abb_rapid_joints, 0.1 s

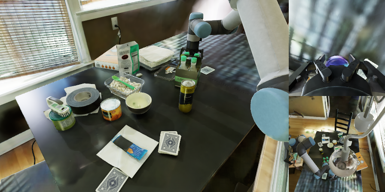R joints -230 -33 71 -127 -90 25, 593 -502 7, 0 0 -100, -97 -26 0, 85. Camera 198 498 525, 50 -62 -60, -80 -60 -4
MoveAbsJ [-230.1,-33.5,70.6,-126.9,-89.9,25.0], vmax, fine, tool0;
g_MoveTo 84.9;

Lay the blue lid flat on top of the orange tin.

MoveAbsJ [-230.0,-34.1,71.4,-127.1,-89.9,25.1], vmax, fine, tool0;
g_MoveTo 85.0;
